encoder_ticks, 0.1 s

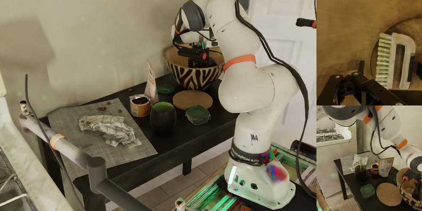R joints -18 51 -24 -86 19 127 41, 528 -433 37, -12 1 -99, 99 3 -12, 81. Camera -427 846 871, 60 -61 -53, -72 -70 0
1838,2623,1770,1065,2260,3496,2509,81

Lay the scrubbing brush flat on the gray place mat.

1831,2627,1777,1062,2273,3520,2505,76
